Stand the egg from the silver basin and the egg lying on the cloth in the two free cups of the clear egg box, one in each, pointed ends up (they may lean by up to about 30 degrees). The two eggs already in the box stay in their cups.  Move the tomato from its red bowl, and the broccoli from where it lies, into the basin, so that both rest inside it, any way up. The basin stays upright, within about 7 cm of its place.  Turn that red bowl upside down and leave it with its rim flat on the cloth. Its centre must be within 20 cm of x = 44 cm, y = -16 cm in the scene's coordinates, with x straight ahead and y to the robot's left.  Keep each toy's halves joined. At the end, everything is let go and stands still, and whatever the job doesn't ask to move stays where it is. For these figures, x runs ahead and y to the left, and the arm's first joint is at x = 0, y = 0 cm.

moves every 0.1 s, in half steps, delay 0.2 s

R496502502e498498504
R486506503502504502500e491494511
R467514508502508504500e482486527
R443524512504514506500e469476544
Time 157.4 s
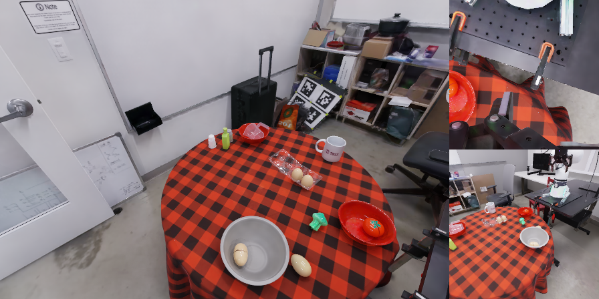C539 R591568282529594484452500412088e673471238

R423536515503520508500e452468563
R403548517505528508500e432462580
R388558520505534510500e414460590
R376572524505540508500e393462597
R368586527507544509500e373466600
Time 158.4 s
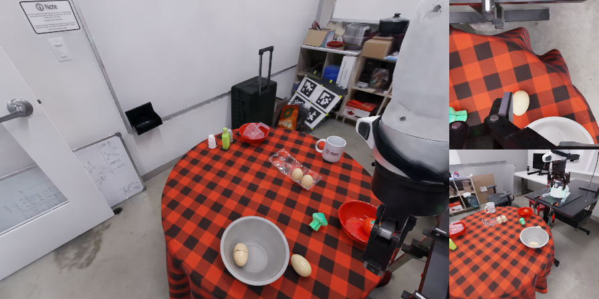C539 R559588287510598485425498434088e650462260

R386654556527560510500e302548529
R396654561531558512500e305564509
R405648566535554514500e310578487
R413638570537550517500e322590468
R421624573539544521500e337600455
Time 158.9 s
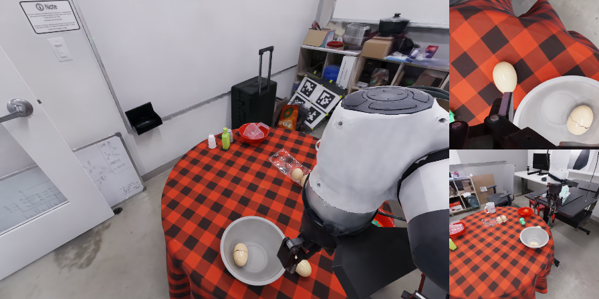C539 R538613295499600497406498466088e618467268

R427610573538538525500e353606444
R431592569536532529500e372608437
R436576562534526530500e390608432
R438558554530520532500e408606432
R443544546528516530500e424600433
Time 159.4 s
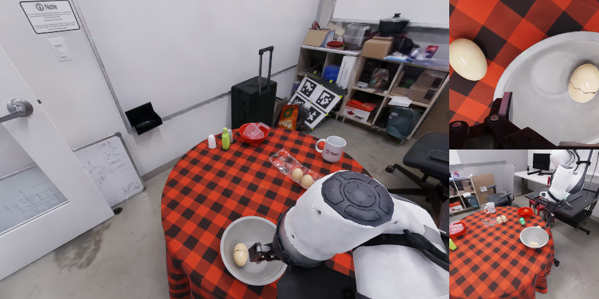C539 R525635306487597520401489491088e590483261

R447530539524510528500e440590438
R454520531520508525500e456576445
R462512524515504521500e467562456
R473506516509502515500e478544468
R481502511505502508500e489526481
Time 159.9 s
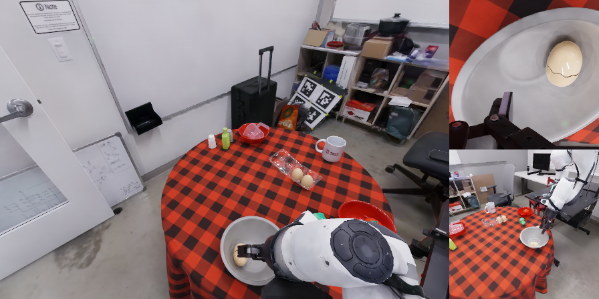C539 R516644313473589537404472497088e577499251

R489496509504502506500
R492494505
R494494504
R496494504
R498496502
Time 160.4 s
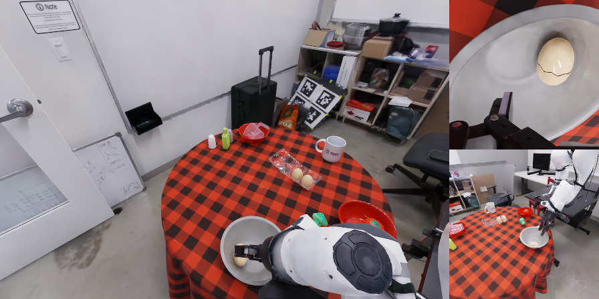C539 R513645314469586541406467497088e574504247

hold
hold
hold
hold
hold
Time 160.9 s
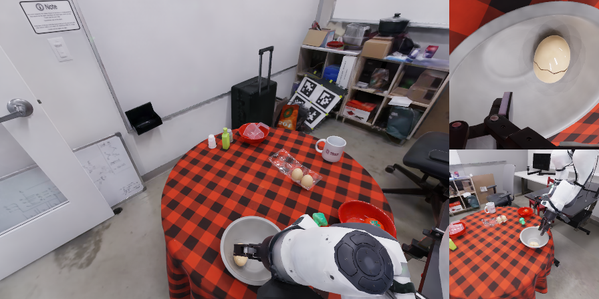C539 R513645315468585541406466497088e574505246

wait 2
R494522502500508500481
R488546503500518500481
R479570511500520498474
R475584514498516498483
R475584516498512498492
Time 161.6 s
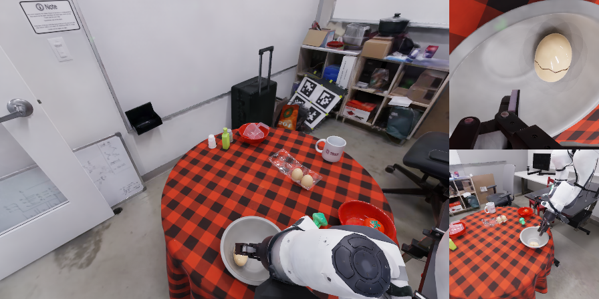C539 R513647316469585543406465502073e573507245

R481564517498508498500
R485554519496506498500
R485546517496504498500
R485542515494504498500
R487538513494504498500
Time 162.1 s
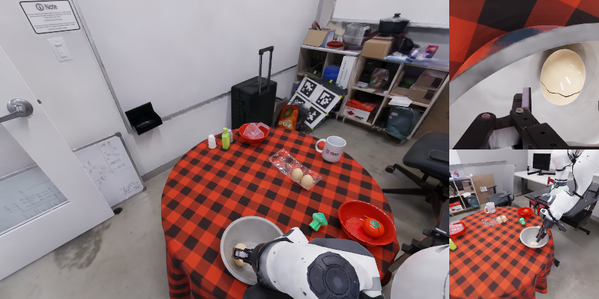C539 R510657318471584546407465506060e568518244

R489536509494504496500
R491534507494504496500
R492532505494502496500
R494530506494502498500
R494530506494502498500
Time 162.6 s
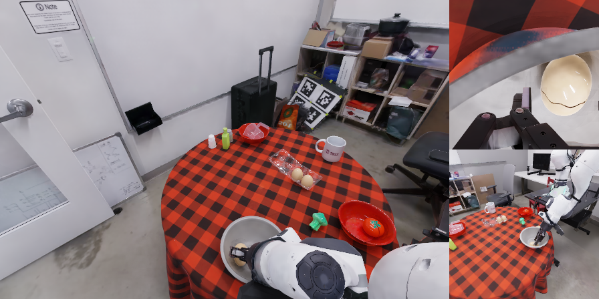C539 R508662321472584547407465506060e566523246

R496524504494502498500
R496518502494502498500
R498514498494502498500
R498512496494502498500
R500512496494502498500
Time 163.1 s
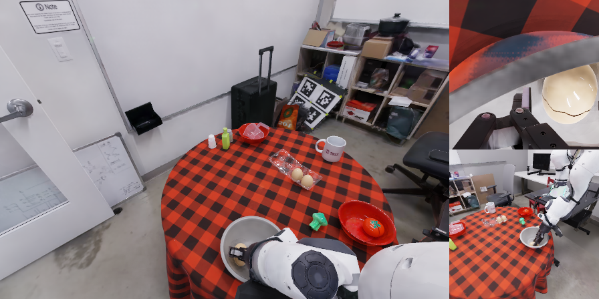C539 R507664322472584547407465507060e566526247

R500512496494502498500
R500510498494502498500
R500506500
hold
hold
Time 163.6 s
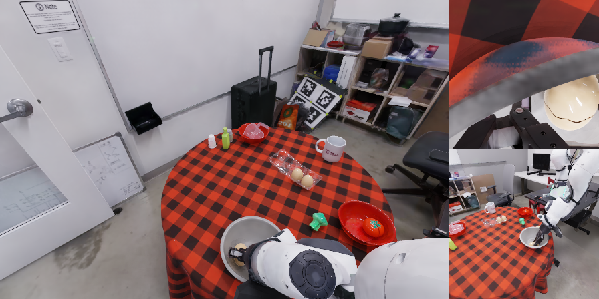C539 R507665322472585545407465508060e565526248

R500496496
R502496496
R502496496
R502494498
R502494498
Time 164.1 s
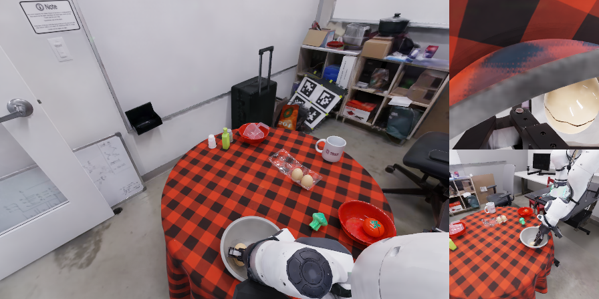C539 R506666322473585545407465509060e565526250

R504496498
R504496498
R504498498
R506498498
R506500498
